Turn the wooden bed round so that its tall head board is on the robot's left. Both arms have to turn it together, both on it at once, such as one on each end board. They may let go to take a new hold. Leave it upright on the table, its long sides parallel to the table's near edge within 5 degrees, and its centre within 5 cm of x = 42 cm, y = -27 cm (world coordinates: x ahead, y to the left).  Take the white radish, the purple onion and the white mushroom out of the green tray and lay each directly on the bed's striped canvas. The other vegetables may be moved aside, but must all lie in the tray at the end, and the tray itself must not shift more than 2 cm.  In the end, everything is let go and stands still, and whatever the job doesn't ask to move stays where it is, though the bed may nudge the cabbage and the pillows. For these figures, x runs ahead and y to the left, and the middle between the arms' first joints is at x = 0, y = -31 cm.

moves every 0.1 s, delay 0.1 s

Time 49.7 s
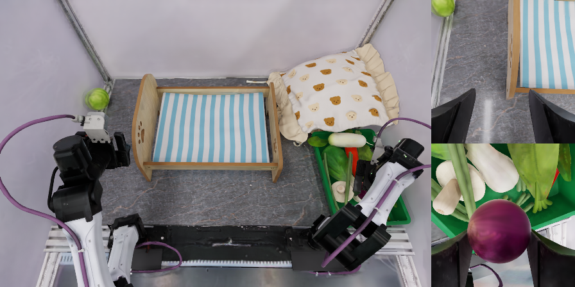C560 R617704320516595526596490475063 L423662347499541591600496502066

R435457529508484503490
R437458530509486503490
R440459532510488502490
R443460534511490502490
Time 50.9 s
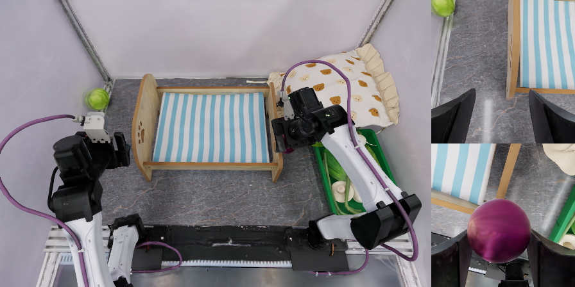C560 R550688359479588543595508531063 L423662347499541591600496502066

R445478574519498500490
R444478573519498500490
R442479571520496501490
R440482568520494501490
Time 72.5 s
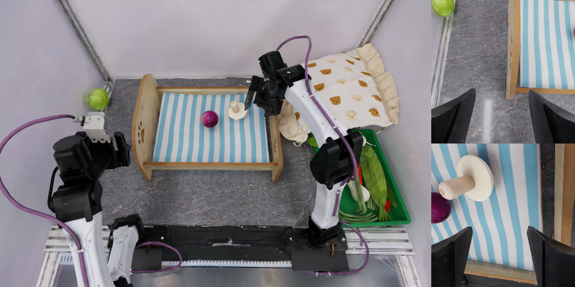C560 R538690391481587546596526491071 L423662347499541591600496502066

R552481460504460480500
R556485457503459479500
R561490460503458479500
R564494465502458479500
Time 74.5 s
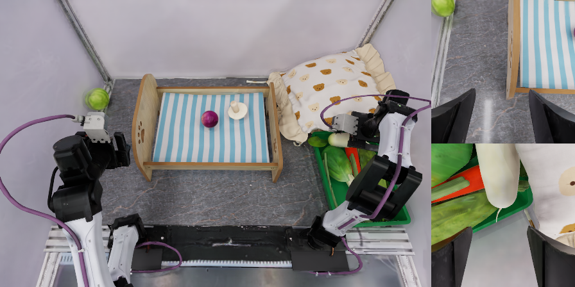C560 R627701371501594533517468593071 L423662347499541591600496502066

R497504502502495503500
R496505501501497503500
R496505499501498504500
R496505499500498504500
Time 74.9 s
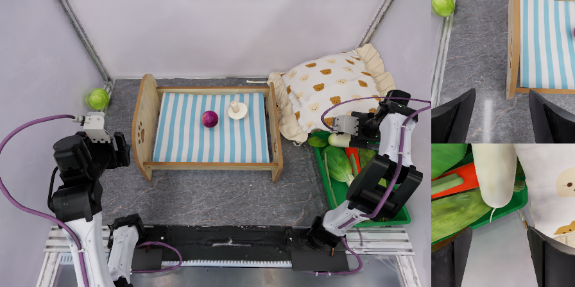C560 R627701372500594534514466593071 L423662347499541591600496502066

R497504499500499504500
R497502499
R498502499
R498501499
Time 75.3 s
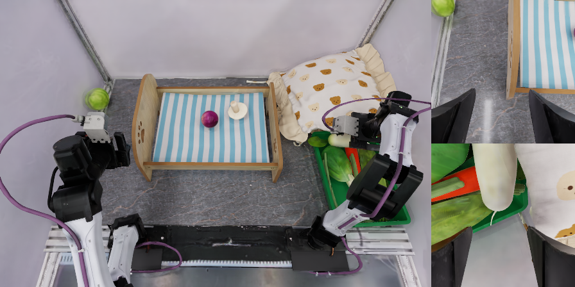C560 R627702372497594535514466593071 L423662347499541591600496502066

R499501498
R500501498
hold
hold
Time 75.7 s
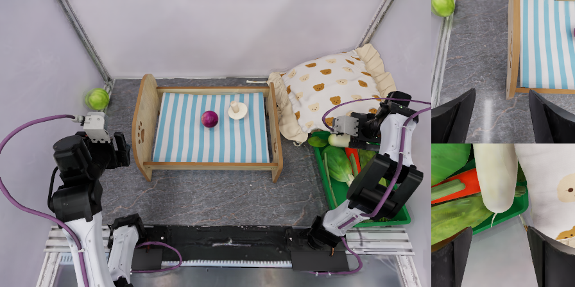C560 R626702372496594534514467593071 L423662347499541591600496502066

hold
hold
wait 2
R504500507506502497495
R507502514512503495495
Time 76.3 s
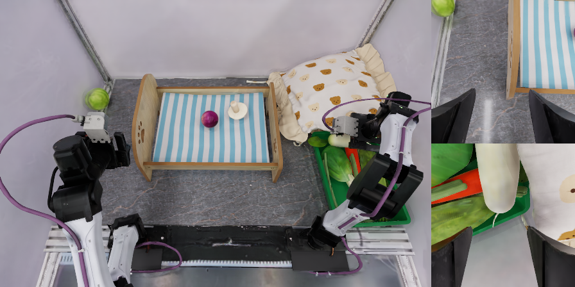C560 R626703371496594534514467593070 L423662347499541591600496502066

R506512515514505495500
R505515515516506495500
R504513516514505496500
R503512518511503496500
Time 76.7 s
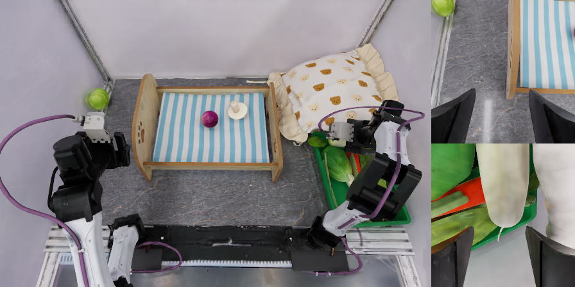C560 R626713372499592538517462591067 L423662347499541591600496502066

R503508520509502497500
R502510519506501498500
R500513516504501499500
R498515513
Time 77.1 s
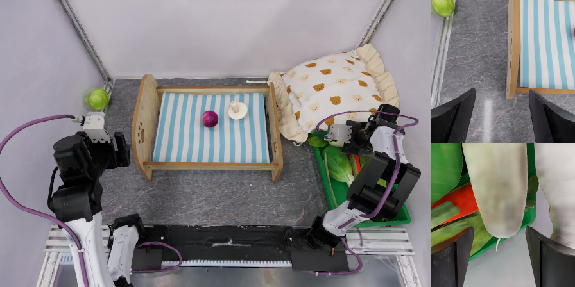C560 R628716375501590543517458589067 L423662347499541591600496502066

R496512510502500500500
R496509509
R497504508
R496502507
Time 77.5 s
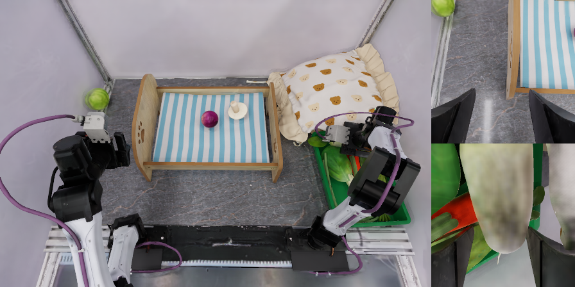C560 R628720376501591542517458589067 L423662347499541591600496502066

R496501506
R496501506
R496501505
R495501505
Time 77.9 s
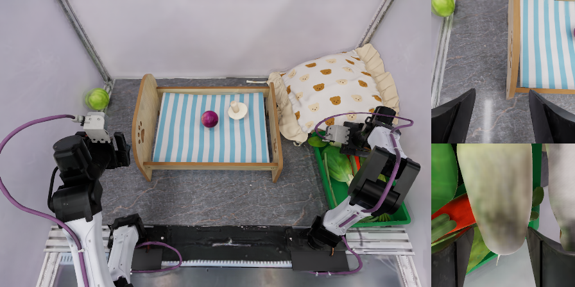C560 R628719376501590543517458589067 L423662347499541591600496502066

R496501504
R498500503
R500499502
R500499502
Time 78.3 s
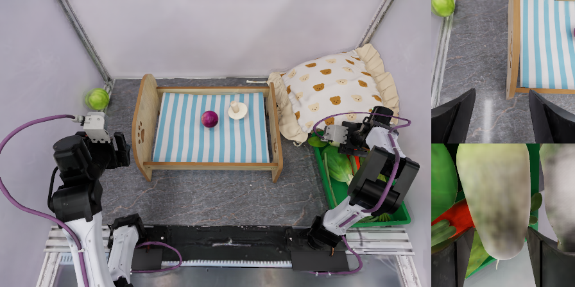C560 R627720377501590544517457589067 L423662347499541591600496502066

R501499501
hold
hold
hold
R501499501499500500463
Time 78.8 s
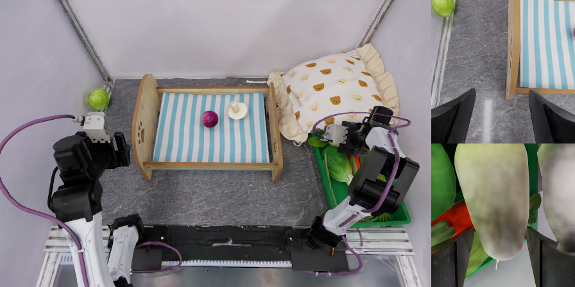C560 R627720377501590544518457588067 L423662347499541591600496502066

R500499501499500500463
R501499500499500500475
R501500499499500500479
R501500499499500500479
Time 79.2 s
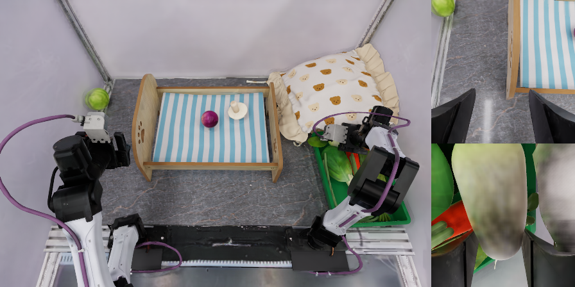C560 R627720378501590544517456588051 L423662347499541591600496502066

R500500499499500500479
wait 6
R500494496
R500489493
R500479485
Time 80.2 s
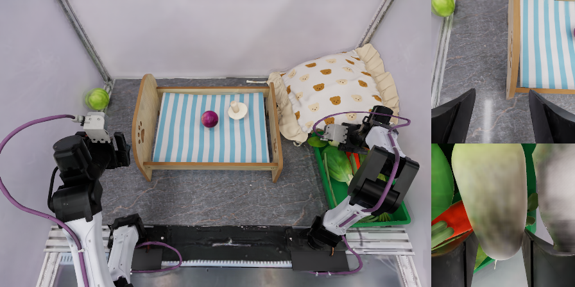C560 R627720377500590543517457589051 L423662347499541591600496502066

R500469480
R498453472501500500490
R497440470503500501490
R493433471505500504490
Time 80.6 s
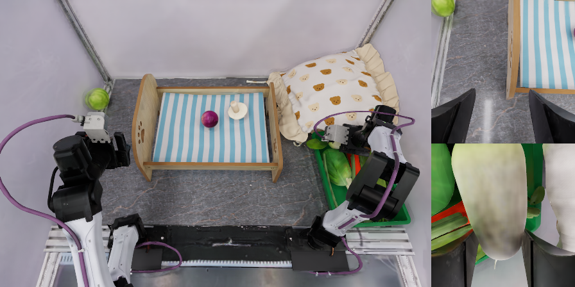C560 R626712371500591540518460590051 L423662347499541591600496502066

R486434474505499508490
R470444478505498511490
R458453481504498512490
R439464485503497513490
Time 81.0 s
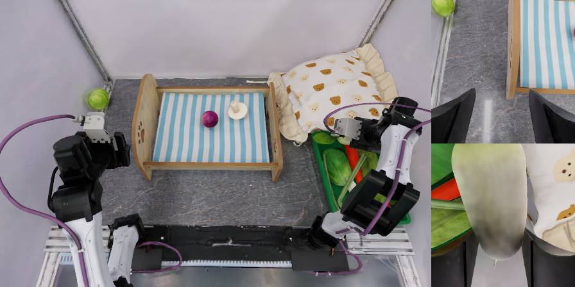C560 R623694365496590544520458588051 L423662347499541591600496502066

R425470490504496513490
R414475496505496513490
R413479498505498513490
R415484499505500513490
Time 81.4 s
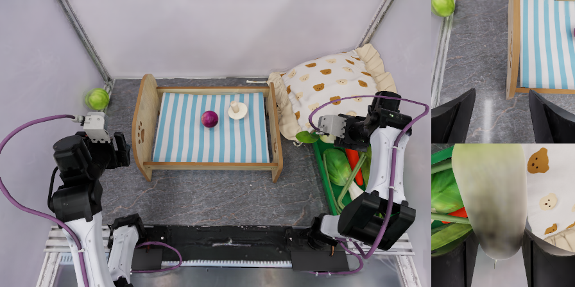C560 R598685364484588544515458589051 L423662347499541591600496502066

R418489499503502513490
R422493500502505509490
R425494502502506506490
R427494507504508503490
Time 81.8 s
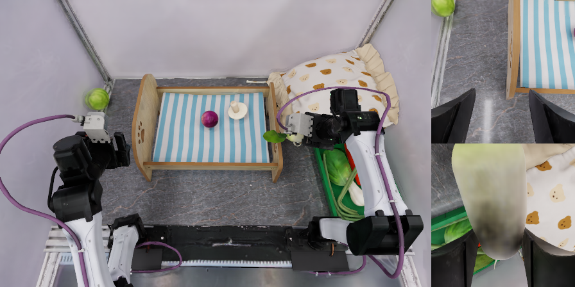C560 R569684363474587541511461591051 L423662347499541591600496502066

R429493512505509501490
R429491518507510499490
R427489520508510499490
R428491520509510499490
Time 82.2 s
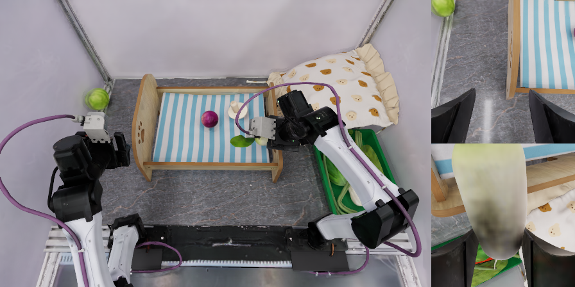C560 R543685363477590538506463593051 L423662347499541591600496502066

R430493520509509500490
R441504520508509499490
R450513519508508499490
R466521518507507498490
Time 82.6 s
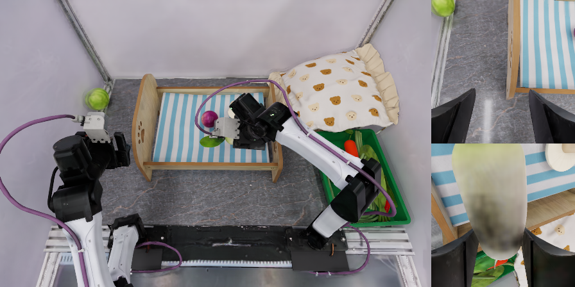C560 R522690367483590539505461592051 L423662347499541591600496502066

R475524517507506498490
R483520517508505500490
R488518517508505501490
R492518514507504501490
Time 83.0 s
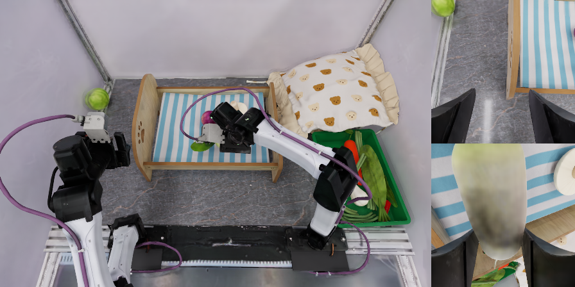C560 R516698369489591541505459591051 L423662347499541591600496502066

R495520512506503500490
R495519510505502500490
R496516509505502500490
R496512508505502501490
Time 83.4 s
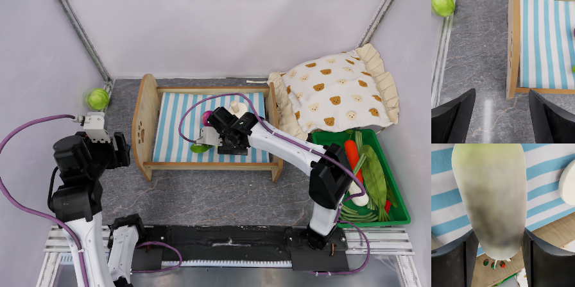C560 R515705370492591542504459591051 L423662347499541591600496502066

R496509508505502501490
R498506507504502501490
R498503506504502501490
R498503505504502502490
